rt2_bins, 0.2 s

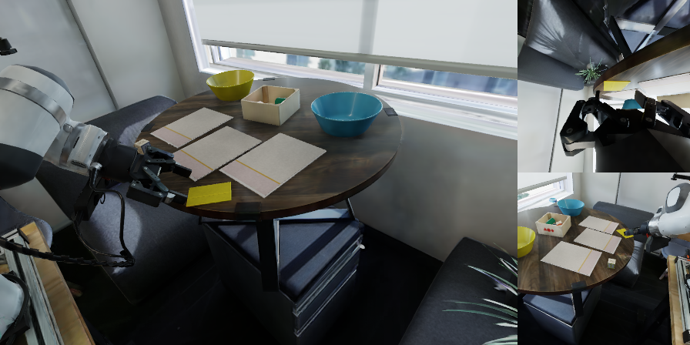R 405 -136 32, 62 -51 -60, 63 77 0, 81. Camera 232 -584 382, 51 62 -60, 71 -69 -11

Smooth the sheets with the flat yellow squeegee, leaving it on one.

0 128 128 123 128 128 128 21
